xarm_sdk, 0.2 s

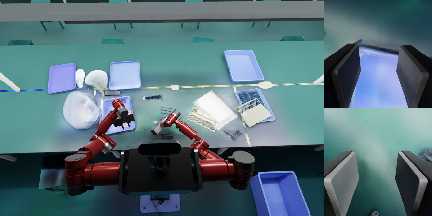R 416 16 45, 30 29 -91, 70 -71 1, 34. L 392 248 132, -17 -6 -98, -35 94 0, 35. Camera -139 6 1376, 48 -3 -88, -4 -100 1
right.set_servo_cartesian([416.1, 16.2, 44.6, 179.4, -24.8, 45.0])
right.set_gripper_position(374)
left.set_servo_cartesian([392.3, 248.0, 132.3, -180.0, -10.1, -159.8])
left.set_gripper_position(377)

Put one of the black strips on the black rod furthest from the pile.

right.set_servo_cartesian([389.7, 42.8, 37.9, 179.9, -22.1, 39.9])
right.set_gripper_position(377)
left.set_servo_cartesian([392.8, 250.2, 133.5, -180.0, -10.2, -159.8])
left.set_gripper_position(378)
